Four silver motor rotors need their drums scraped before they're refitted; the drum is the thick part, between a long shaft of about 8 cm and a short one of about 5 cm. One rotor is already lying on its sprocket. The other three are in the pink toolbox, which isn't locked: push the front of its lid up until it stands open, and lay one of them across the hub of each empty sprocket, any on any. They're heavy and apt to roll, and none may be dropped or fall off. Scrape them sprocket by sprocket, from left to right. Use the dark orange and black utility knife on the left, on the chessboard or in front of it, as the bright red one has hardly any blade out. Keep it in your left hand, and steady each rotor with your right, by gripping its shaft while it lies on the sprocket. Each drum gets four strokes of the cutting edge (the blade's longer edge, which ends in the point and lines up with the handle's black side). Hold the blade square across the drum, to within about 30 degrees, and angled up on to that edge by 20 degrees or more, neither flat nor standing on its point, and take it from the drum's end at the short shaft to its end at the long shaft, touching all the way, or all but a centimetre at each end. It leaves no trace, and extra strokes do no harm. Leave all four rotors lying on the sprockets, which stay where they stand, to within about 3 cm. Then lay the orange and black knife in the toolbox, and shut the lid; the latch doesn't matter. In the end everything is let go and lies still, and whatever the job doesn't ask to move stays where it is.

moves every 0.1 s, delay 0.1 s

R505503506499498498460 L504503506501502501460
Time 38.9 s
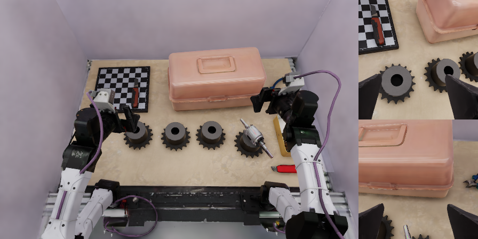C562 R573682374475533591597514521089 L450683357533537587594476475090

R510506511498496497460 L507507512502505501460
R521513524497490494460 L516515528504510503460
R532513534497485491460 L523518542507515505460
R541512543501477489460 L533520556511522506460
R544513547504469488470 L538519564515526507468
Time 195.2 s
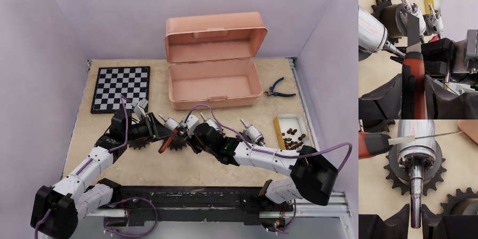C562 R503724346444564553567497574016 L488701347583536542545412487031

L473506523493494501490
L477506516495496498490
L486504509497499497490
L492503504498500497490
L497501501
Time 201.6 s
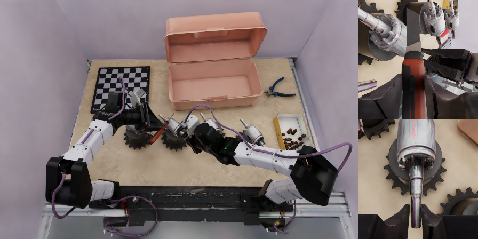C562 R503724346444564553567497574016 L479706355583549527552415494031

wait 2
L500504502499499500490
L499508502497499500490
L499511503496499500490
L499512503496499500490
L505508497497502500490
L511505492498504500490
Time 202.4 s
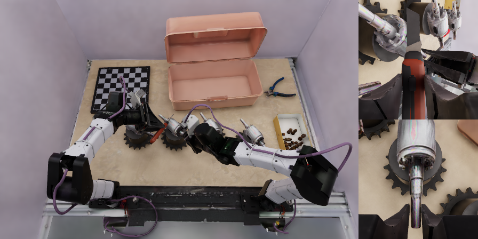C562 R503724346444564553567497574016 L479708356583550526552415497031

L518505486498507501490
L523506481498509501490
L525505478498511501490
L524505477498511501490
L522505476498510501490
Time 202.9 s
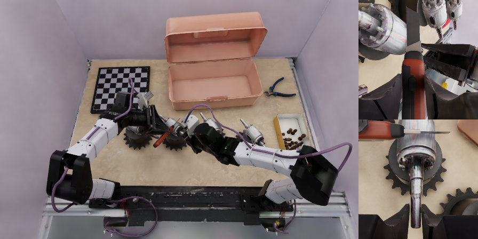C562 R503724346444564553567497574016 L485708350585550517552415492031

L522504475498511501490
L513506479498507501490
L503508484498503501490
L498508490
L497508492
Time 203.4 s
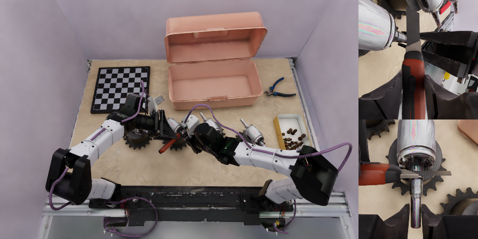C562 R503724346444564553567497574016 L491708344586550507550415487031

L497507492
L497507492
L497507492
L497507492
L498505494
L499502497
hold
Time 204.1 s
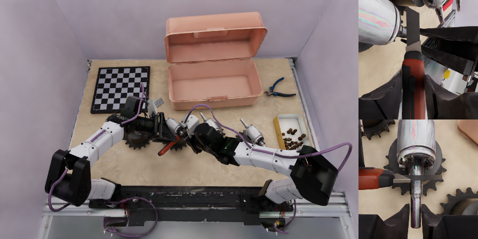C562 R503724346444564553567497574016 L491710342586551506551415488031

hold
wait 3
L500493501503499499490
L500485502506499498490
L498477505509498499490
L495473509510497500490
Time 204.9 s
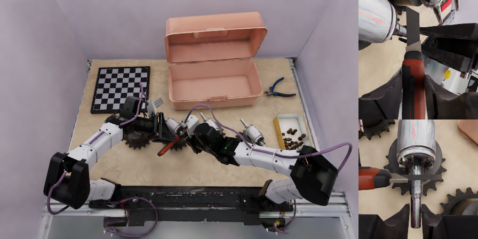C562 R503724346444564553567497574016 L490708341587549508550415486031

L490477519507494504490
L486481530505491508490
L479490536503491508490
L474501535499491507490
L474513528495493503490
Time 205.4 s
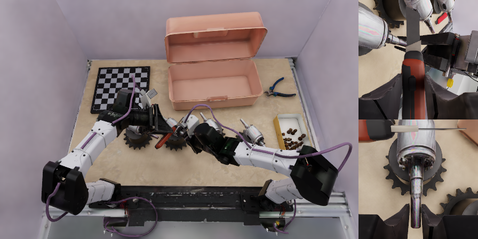C562 R503724346444564553567497574016 L486700348585550518553417483031

L477516521493495500490
L486512513494498497490
L493508506495501496490
L498504501497503496490
L500502499498503497490
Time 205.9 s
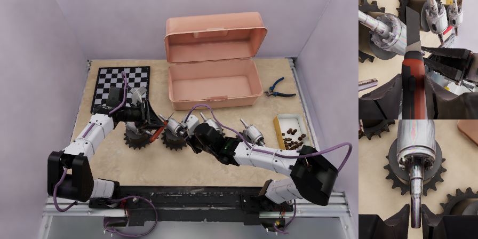C562 R503724346444564553567497574016 L479705356582552522555417494031

L501501499499503498490
L501502499499502498490
L501502500
hold
L500502500
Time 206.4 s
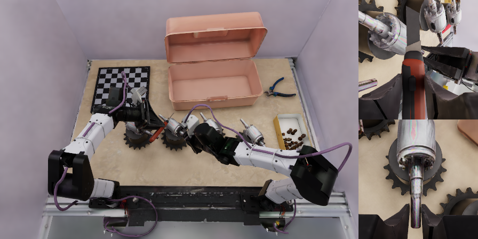C562 R503724346444564553567497574016 L479705355583551521553416494031

hold
hold
hold
hold
hold
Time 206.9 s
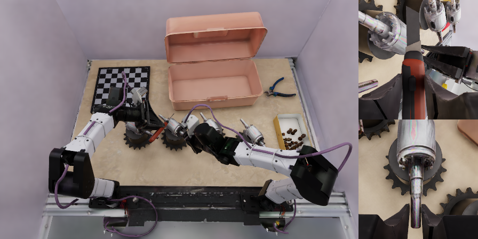C562 R503724346444564553567497574016 L479706355584551519552415494031

L500504501498500501490
L500507502497500501490
L500510502496500501490
L499509502496499501490
L504505498497502501490
L509505493498504501490
L516505487498507502490
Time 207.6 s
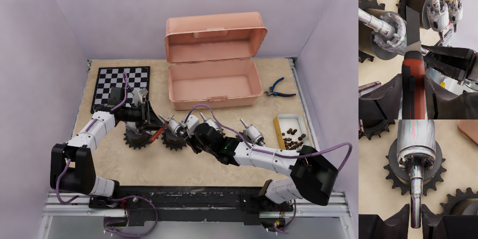C562 R503724346444564553567497574016 L479708356585551517552415496031

L521505482498509502490
L525505477498511502490
L524505477498511502490
L523505476498510502490
L522504476498510503490
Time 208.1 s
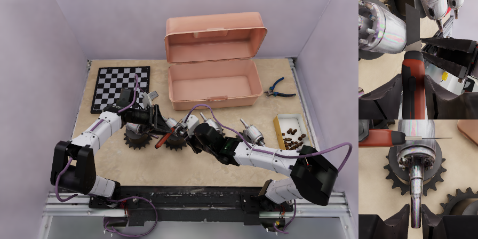C562 R503724346444564553567497574016 L487708349586550506551414490031

L515498481500507502490
L507493489503503501490
L496483497507497501490
L489473500511494501490
L481473503512490504490
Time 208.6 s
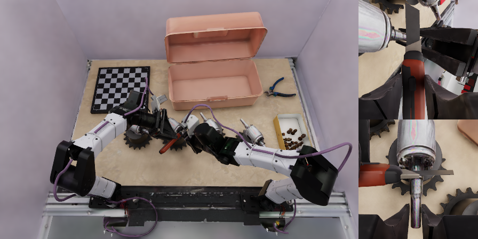C562 R503724346444564553567497574016 L491707343587550500549414484031

L474481506510486508490
L472496516503484508490
L471508524498484507490
L476516528494487503490
L481519528492490501490
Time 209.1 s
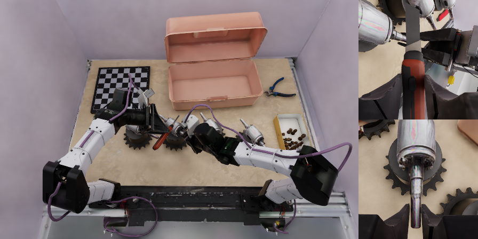C562 R503724346444564553567497574016 L483700348585550517553417483031

L489518521493494499490
L496512515495497498490
L500502508
L502498504
L501496502
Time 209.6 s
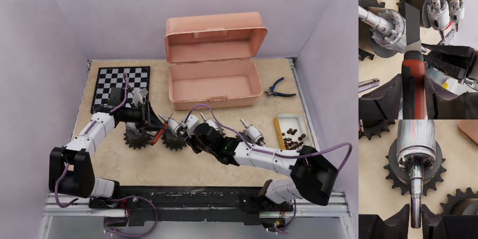C562 R503724346444564553567497574016 L479707355583552518554416495031

L501496502
L501497502
L501497502
L501497502
L500497502
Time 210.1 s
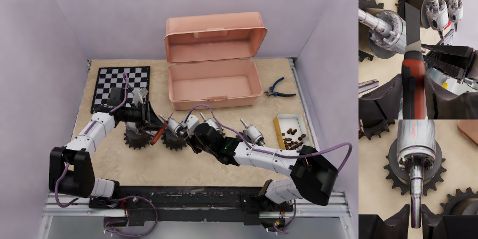C562 R503724346444564553567497574016 L479707355584551518553416494031

L500497501
L500498501
L500498501
L500498501
L500498501
L500498501
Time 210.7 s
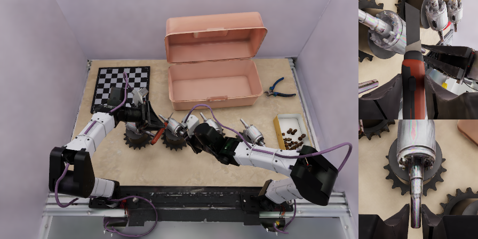C562 R503724346444564553567497574016 L479706355584551518553415494031

L500498501
L500498501
hold
hold
L502499499501501500490
L504501498500502500490
L504501497
L504501497
L503501498
L503501498
L503501498
L503501498
L502501499
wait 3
L500505501498500500490
L500508501497500500490
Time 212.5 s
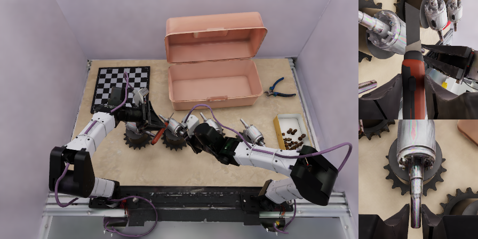C562 R503724346444564553567497574016 L480706355584551518553415494031

L500510501496500501490
L500510501496500501490
L505507496497502501490
L509505492498504501490
L516506485498507501490
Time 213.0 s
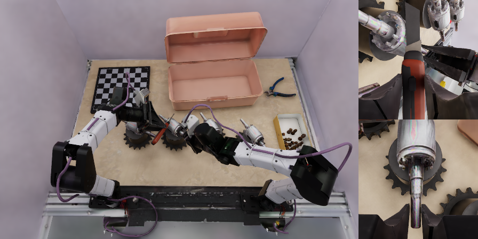C562 R503724346444564553567497574016 L481708355584552515553415496031

L520506481498509501490
L521506478498510501490
L520506476498510501490
L518505477498509502490
L516506477497509502490
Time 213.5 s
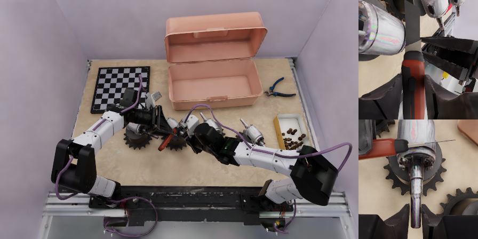C562 R503724346444564553567497574016 L488709349586551505552415490031

L506506482497505502490
L497507486497501502490
L493506491498499502490
L492506492498498502490
L493506492498498502490
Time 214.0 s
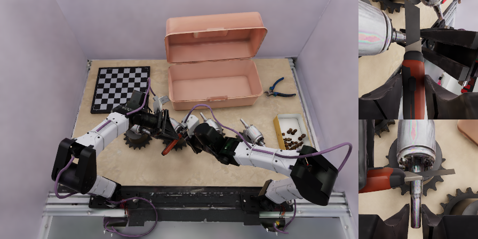C562 R503724346444564553567497574016 L493709343586551497551415486031

L493506492498498502490
L493506493498498502490
L493506493498499502490
L494505495
L495503498
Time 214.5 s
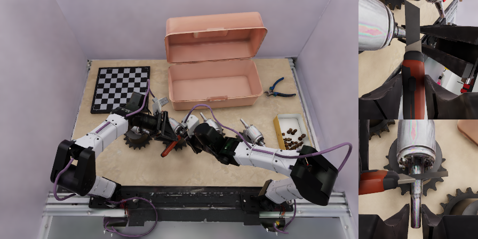C562 R503724346444564553567497574016 L492710342586552497551415487031

L497503498
L498503498
L499502499
hold
hold
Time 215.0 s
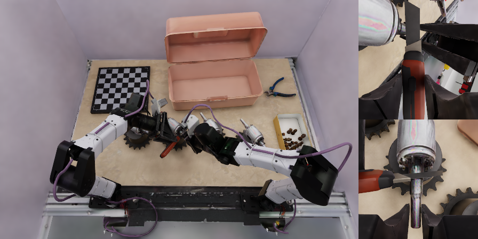C562 R503724346444564553567497574016 L491710341585552497552415488031

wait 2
L495502504501498500490
L491502506501495500490
L486499511502493500490
L484494514504492499490
L486490516505492499490
